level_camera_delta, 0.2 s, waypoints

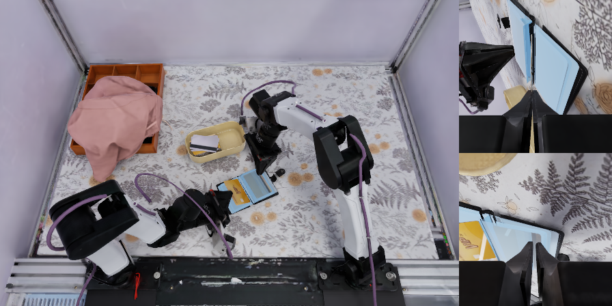R 74 941 482, -30 94 -17, 85 34 40, 5. L -15 925 388, 79 48 38, -43 88 -22, 0. Camera 964, -1 87 50, 100 2 0

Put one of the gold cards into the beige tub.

R501505499501500499501 L500500499500501500499
